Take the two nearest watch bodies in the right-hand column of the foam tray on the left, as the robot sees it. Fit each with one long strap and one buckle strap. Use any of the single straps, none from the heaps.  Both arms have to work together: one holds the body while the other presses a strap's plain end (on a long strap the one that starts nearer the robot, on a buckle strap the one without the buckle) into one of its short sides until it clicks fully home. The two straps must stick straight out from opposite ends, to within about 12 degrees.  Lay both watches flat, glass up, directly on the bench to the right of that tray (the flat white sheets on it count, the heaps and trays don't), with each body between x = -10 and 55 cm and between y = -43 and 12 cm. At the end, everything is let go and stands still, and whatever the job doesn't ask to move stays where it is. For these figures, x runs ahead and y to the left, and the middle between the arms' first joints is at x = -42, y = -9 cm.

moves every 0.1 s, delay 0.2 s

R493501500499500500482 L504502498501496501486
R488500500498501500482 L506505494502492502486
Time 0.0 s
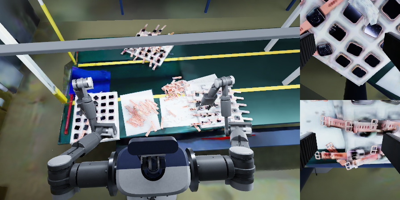C562 R599799394499600497600501504074e626766342 L394788382498600492571507570075e418764341

R471501500496502500487 L517512488503483505490
R457502500494502500500 L525518483503475509500
R443503501492502501500 L536523476503471513500
R437503501491502501500e454489521 L542526472504468516500e507531462
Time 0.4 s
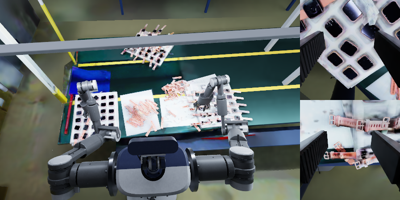C562 R591801394500600492600500501054e619765345 L398790380493600495555508583059e424767337

R434503501490502501500e452487520 L540528467505473516500
R435502501491502501500 L538528464507477514500
R433502500491502501500 L534526465507481510500
R434503500490503501500 L530523468505486507500
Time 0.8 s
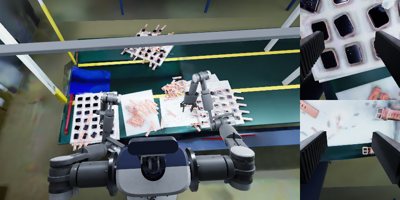C562 R567803393499598479600500496054e600761351 L416800371474596497510506599059e431777323

R435507500490503502500 L519516477502491504500
R436512499491502502500 L510510484500495503500
R445518499492502501500 L503504492500497502500
R454521498493502501500 L499502496
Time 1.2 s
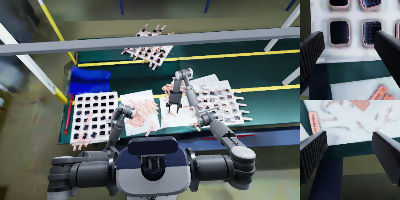C562 R540807393498594466600500491054e580754355 L428807362466594498490499599059e433783312

R470515498495501501500 L497501497e490501505
R482508498497500501500 L497501497e489501506
R492502499 L494500499
R498499500e503496503 L498501499
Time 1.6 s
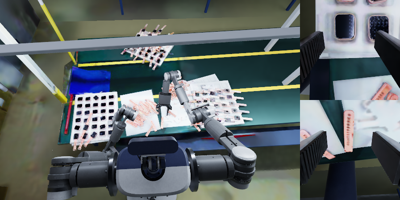C562 R524815392496591459599499489054e567746357 L429808360466594497489499599059e432783312

Re504497503
hold
hold
hold
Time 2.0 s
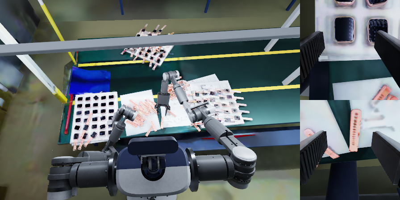C562 R522815391496591458599500489054e567744358 L429808360465594497489499599059e431783312

hold
hold
hold
R500505497500501500482 L496505498500500501489
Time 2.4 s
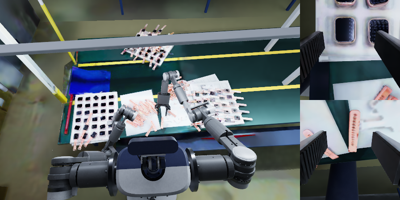C562 R523815392496591458599500489054e567744358 L428808360465594496488499599059e430784312

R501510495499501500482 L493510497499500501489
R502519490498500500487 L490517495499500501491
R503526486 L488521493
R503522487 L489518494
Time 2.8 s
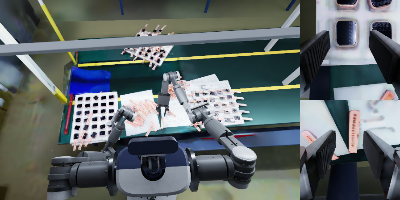C562 R523818391495591458599500488034e567745357 L427810359464593496488500599047e429785311

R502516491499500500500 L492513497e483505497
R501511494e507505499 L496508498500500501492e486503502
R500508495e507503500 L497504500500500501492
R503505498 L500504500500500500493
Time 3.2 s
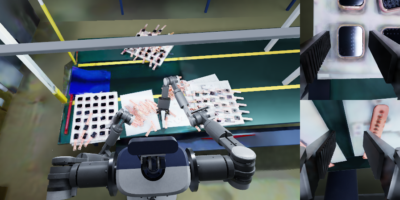C562 R523825386495590457599500489034e569751354 L423817357464593495488500599046e424788307

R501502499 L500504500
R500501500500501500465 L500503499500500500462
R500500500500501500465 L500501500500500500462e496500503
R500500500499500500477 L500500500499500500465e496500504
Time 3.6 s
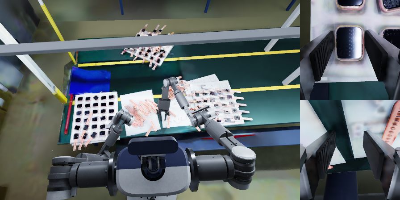C562 R524827386495590457599500489029e570751354 L423818358463593496488500599037e422788307

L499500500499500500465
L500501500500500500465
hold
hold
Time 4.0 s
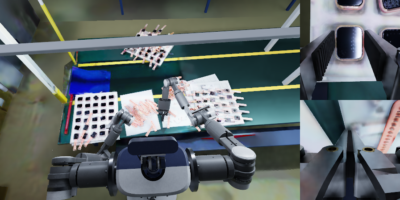C562 R524827385495590456599499488000e570751354 L423818358464593496487500599036e421788308

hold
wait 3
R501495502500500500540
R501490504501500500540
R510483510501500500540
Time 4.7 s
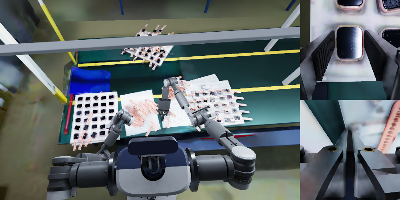C562 R524827386495590456599499488003e571751355 L423818358463593496487500599036e421788308

R519477514500500500529
R527478516501500500517
R532482515501500500509
R526489510
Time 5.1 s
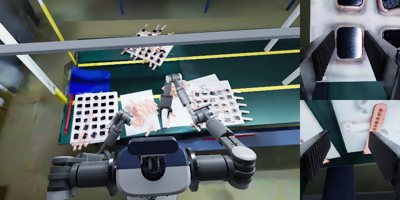C562 R529820390495590456599500489050e573748357 L423818358463593496487500599036e421788308

R516493507
R508497503
R502499501
hold
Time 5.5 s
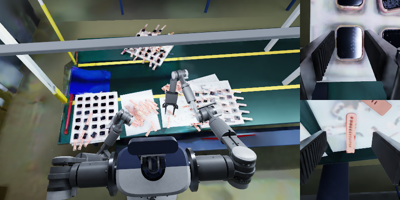C562 R537815394495590457599500488055e578747359 L423818358463593496487500599036e421788308

hold
hold
R500505497500499500481
R500511493500499500481
R499520487500500500487
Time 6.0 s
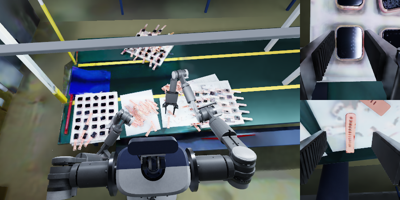C562 R537815394495590457599500489052e579748359 L423818358463593496487500599036e421788308

R499527482
R500524485
R500517489
R499511493
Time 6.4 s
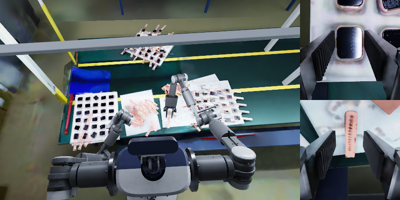C562 R537823389495590457599500489034e580753355 L423818358463593496487500599036e421788308

R499509495
R500505497500500500465
R500502499500500500465
R500501500500500500476
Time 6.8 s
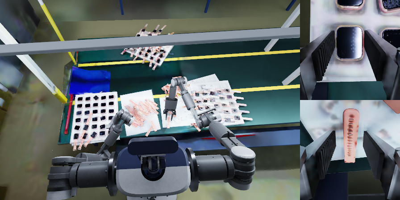C562 R537827386495590457599500489029e580757353 L423818358463593496487500599036e421788308

R500500500500500500484
R500500500500500500484
R500500500500500500484
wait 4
R500494500 L501494501
R501487500 L502487502
R500471500 L512475507500500498490
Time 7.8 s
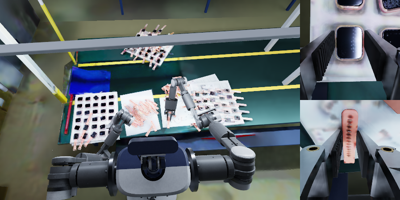C562 R537827386495590457599500489017e580757353 L423818358463593496487500599036e422787308

R499458501 L523465511500500497490
R490452500504513499490 L544474514501499493490
R482450498508526498490 L560486515502498489490
R475465495511535496490 L565494512502498487490e511484522
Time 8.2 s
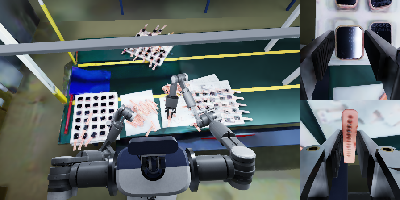C562 R536814386494591458599499485017e580756353 L429808361466594495487500599036e427783315

R469479493513541493490 L563496512502499488490
R466484489511542492490 L561499512502499489490
R465483488509543491490 L562501512502498489490
R467484489507538491490e469499486 L556502511502499490490
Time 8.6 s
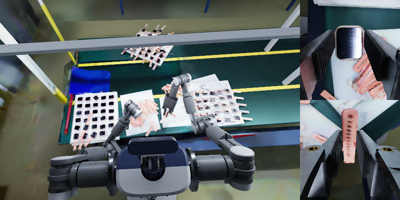C562 R527800384485597480575498433017e574763346 L456807366484599497483501598036e433777323

R468486489505532491490e474492494 L549503510502499491490
R472494492502522492490 L533502506501499494490
R470497493501514496490 L519501504
R476502494500506498490e492494501 L509500502
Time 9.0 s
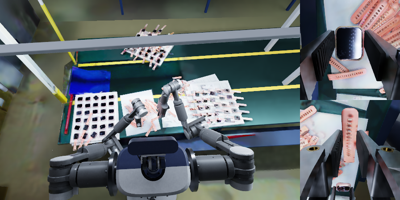C562 R515795380493600496528498404017e562764339 L478808371498600500480500598036e433772329

R481504496e503496506 L503499501
R494503500
hold
hold
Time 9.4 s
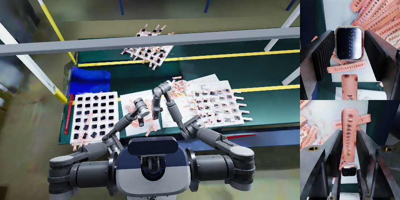C562 R506796377495600497519498402017e557761338 L482808372499600500480500598036e433771331

hold
R500503500501500502490
R499506500502500504490
R498506499
R496504498e512498508
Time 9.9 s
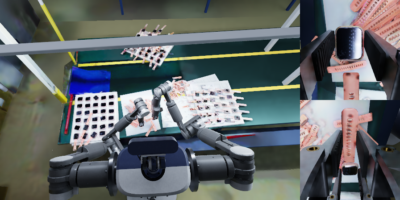C562 R506796377493600498520499402017e558762339 L482808372499600500480500598036e433771331

R493503499e512495512
R495503502
R493503500
R493503499
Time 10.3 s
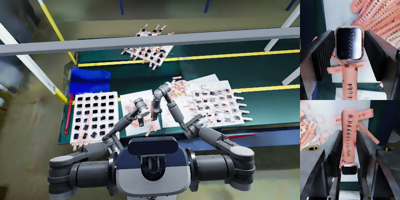C562 R504798377492600498520500402017e561763340 L481808372499600499480500598036e433771331

R493502498e507495508
R494502499e510494511
R502501502
R505498502
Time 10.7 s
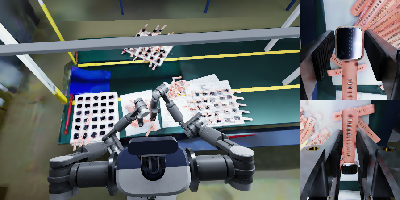C562 R501799376492600498519500402017e562762341 L480808372497600499480500598036e433771331

R506497502
R507497501e513496509
R504499501e511496509
R504500503
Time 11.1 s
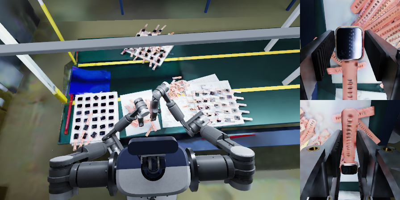C562 R503799376492600498520500402017e564761343 L481808372499600499480500598036e433771331

hold
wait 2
R500500500500500500517
R500500500500500500517
R500500500500500500516
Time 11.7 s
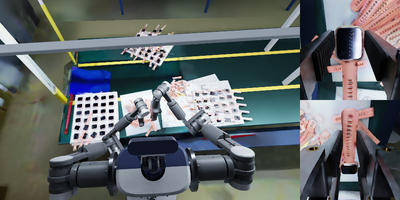C562 R503798376492600498520500402017e567760345 L482808372499600500480500598036e433771331

R500499500500500500505
hold
hold
hold
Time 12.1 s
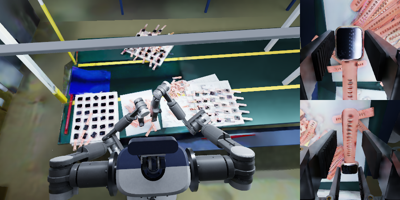C562 R503798377492600498520500402032e567760345 L482808372499600500480500598036e433771331

R502495500
R504489500
R512485506500489501524
R519484510499478502524e526485521
R526496517499468503517e537484524
R529508522499459503500
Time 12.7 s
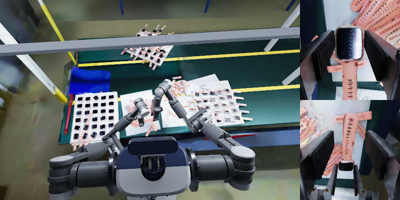C562 R506794377491599496532499405045e569758348 L482808372499600500480500598036e433771331

R531514523497458503500 L500500500500506500490
R530514522497458502500 L501500501500511500490
R530514521496458501500 L502500502500522503490
R529513521496458501500 L504499503501533504490e498489514
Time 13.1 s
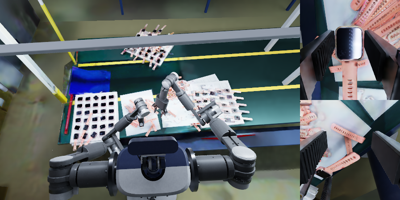C562 R516797385490599486582500442054e582751357 L482808372499600499486500599036e433770332

R529512521496458500500 L505499505502541505490e494486518
R529513521495457499500 L507499504503546506490
R527515521495458499500 L505499506505548506490
R525518520496458498500 L505499507505548505490
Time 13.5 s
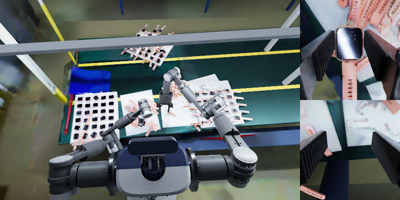C562 R528803394501597477600500506054e586741363 L485808372494600502539500592035e430766337

R523520517497463498500 L505499506506547504490
R518520514497469498500 L505498506507547504490e492504499
R513515509498480498500 L505499505507548503490e496519484
R507508505499489498500 L509502500505547501490
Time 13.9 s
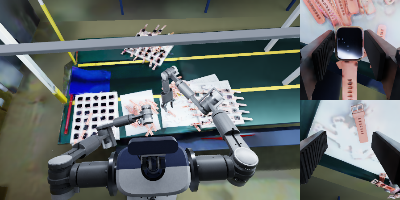C562 R538811402517596477579501561054e581732366 L488807375494599515591500541035e424762344

R503504502500495499500 L508502500505547499490
R500501500 L507501502505547498490
L505502502505546497490
L504501504506546497490e466506499
